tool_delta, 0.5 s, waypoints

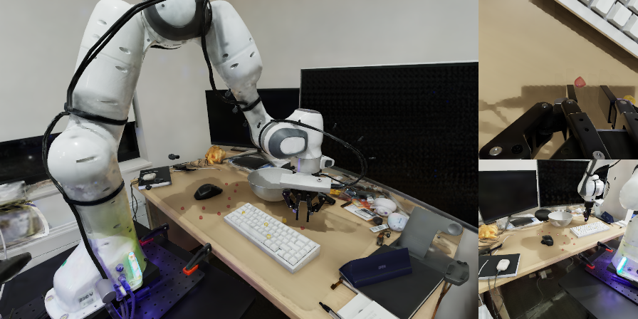R 191 455 687, 0 100 1, -93 -1 36, 30. Camera 503, -1 34 94, 100 4 0

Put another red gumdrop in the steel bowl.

R502497499500500499501
